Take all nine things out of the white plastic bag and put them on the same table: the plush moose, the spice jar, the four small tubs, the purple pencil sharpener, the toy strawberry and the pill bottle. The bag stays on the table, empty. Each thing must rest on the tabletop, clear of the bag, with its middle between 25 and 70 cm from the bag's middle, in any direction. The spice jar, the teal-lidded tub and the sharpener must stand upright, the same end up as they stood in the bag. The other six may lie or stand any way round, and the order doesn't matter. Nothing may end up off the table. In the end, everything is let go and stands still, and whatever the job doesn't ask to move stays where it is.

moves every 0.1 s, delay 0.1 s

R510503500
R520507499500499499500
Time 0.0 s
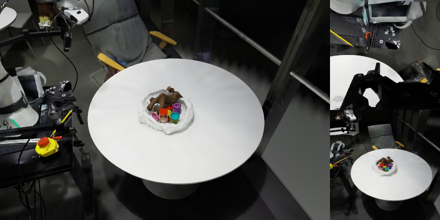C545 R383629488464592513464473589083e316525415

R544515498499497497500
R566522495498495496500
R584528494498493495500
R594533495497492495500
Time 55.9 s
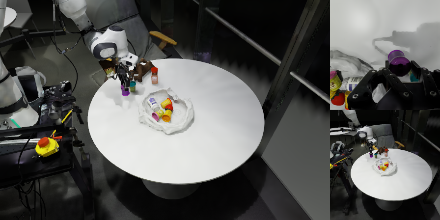C545 R436702501498600501450498586046e383546460

R491533510
R506533507500501497490
R514528508500502497490
R517523509500502498490
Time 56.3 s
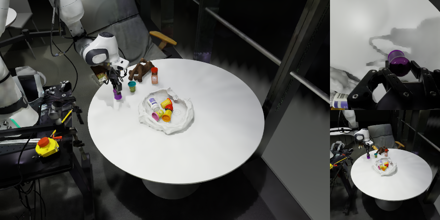C545 R429711501499600500448499585046e384549464

R518515511500502498490
R519509513500502498490
R519505513500502498490
R519503513500502498490
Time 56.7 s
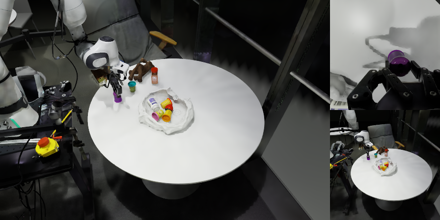C545 R429714501499600500448499585046e385552465

R518503512500502498490
R517503511500502498490
R515503509
R511503506
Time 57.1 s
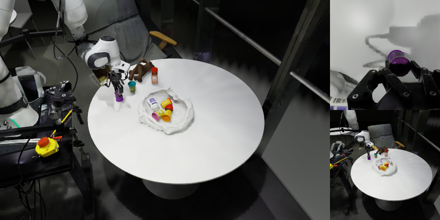C545 R432714503500600501449499586046e386553466

R507502503
R504500500
hold
R499498498
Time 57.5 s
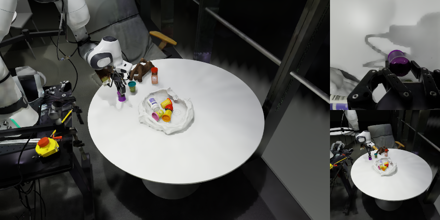C545 R435715504501600501450500586046e387555467

R498498498
R497498499
R498498499
R498498499
R498498499
R498498499
R498498499
R498498499
R498498499
R498498500
R498498500
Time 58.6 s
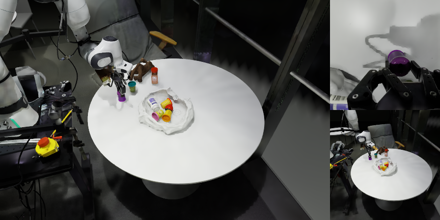C545 R434715504500600500450500586046e387554466

R499498500
R499498500
R499498501
hold
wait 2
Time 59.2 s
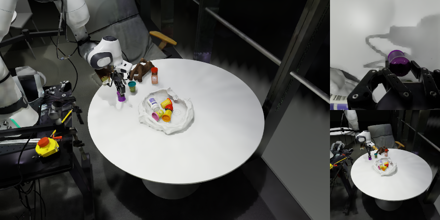C545 R434714504500600500450500586046e387554466

R500500501500500500520
R500501500500500500520
R500501500500500500520
R501501500500500500513
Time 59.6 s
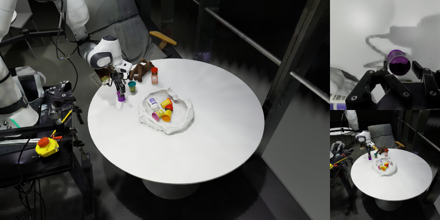C545 R434714504500600500450500586062e387554466

hold
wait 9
R500492500
R499484499
R508469495
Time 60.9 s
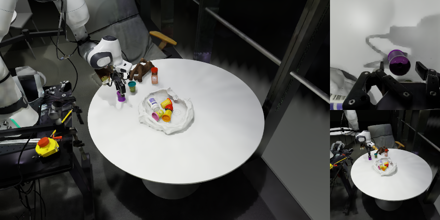C545 R434714504500600500450500586066e386553465

R516455489500498500500
R539461480500488500500
R559472471500478500500
R574487466500468501500
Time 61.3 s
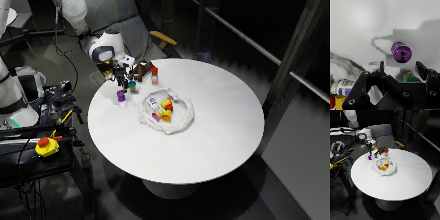C545 R443703501501600500442501582066e386549460

R582499466500462501500
R583506471501457501500
R583512477501454502500
R583515481501454502500
